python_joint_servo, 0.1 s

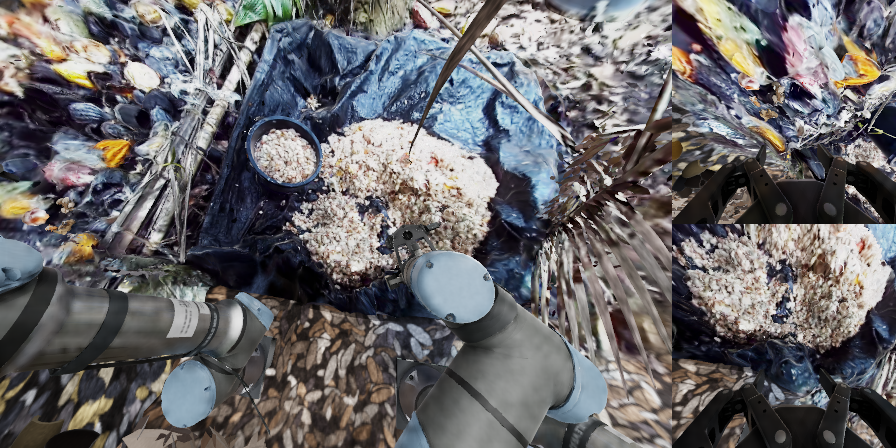R joints -38 -59 -135 -76 75 27, 319 -199 278, 20 -17 -97, 40 -89 23, 84. L joints -23 -104 -66 -101 90 14, 350 764 489, -1 -1 -100, 80 -60 0, 79. Camera 228 -40 803, 36 11 -93, 13 -99 -7
right.servo_j([-0.660, -1.031, -2.364, -1.325, 1.309, 0.474])
right.gripper.move(0.084)
left.servo_j([-0.401, -1.808, -1.145, -1.769, 1.576, 0.240])
left.gripper.move(0.079)

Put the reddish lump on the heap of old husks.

left.servo_j([-0.406, -1.795, -1.154, -1.767, 1.576, 0.235])
left.gripper.move(0.080)
